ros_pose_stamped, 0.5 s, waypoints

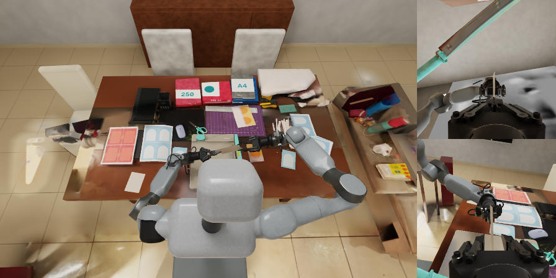R 438 -165 321, 0 89 -46, 99 8 15, 33. L 434 -57 271, 5 -96 28, 99 9 14, 2. Camera -114 13 1398, 49 0 -87, 0 -100 0
right_pose: {position: {x: 0.4382, y: -0.1645, z: 0.3214}, orientation: {x: -0.550, y: -0.654, z: -0.396, w: 0.337}}
right_gripper: {position: 0.0330}
left_pose: {position: {x: 0.4339, y: -0.0570, z: 0.2709}, orientation: {x: 0.444, y: 0.404, z: -0.508, w: 0.618}}
left_gripper: {position: 0.0016}

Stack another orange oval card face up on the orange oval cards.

right_pose: {position: {x: 0.4365, y: -0.1644, z: 0.3190}, orientation: {x: -0.552, y: -0.652, z: -0.393, w: 0.340}}
right_gripper: {position: 0.0000}
left_pose: {position: {x: 0.4338, y: -0.0568, z: 0.2701}, orientation: {x: 0.444, y: 0.401, z: -0.512, w: 0.617}}
left_gripper: {position: 0.0304}
